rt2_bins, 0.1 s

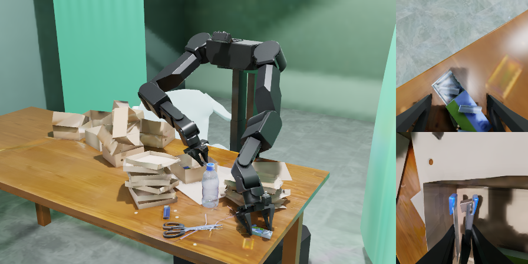R 334 106 55, -25 33 -91, 88 -31 -35, 21. L 556 552 19, 24 52 -82, 92 -39 2, 72. Camera 1661 1268 843, -70 -63 -34, -67 74 0

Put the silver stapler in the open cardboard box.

0 128 128 127 128 128 128 220 128 128 128 128 128 128 68
